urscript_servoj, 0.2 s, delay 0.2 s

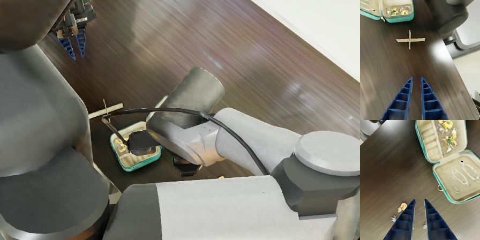R joints -80 -51 100 -124 126 -60 47, 272 -88 95, 12 10 -99, 53 83 15, 16. L joints -14 74 -31 -105 -81 -69 4, 224 269 104, -18 -47 -86, -94 34 0, 15. Camera 32 -357 955, 28 35 -89, 78 -62 0
servoj([-1.4040, -0.8967, 1.7536, -2.1631, 2.2037, -1.0523, 0.8119]) # right
rq_move(213) # right
servoj([-0.2392, 1.2968, -0.5426, -1.8356, -1.4188, -1.2017, 0.0715]) # left
rq_move(217) # left

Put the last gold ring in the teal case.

servoj([-1.3509, -0.9850, 1.6942, -1.9385, 1.8412, -0.8121, 0.5548]) # right
rq_move(179) # right
rq_move(215) # left
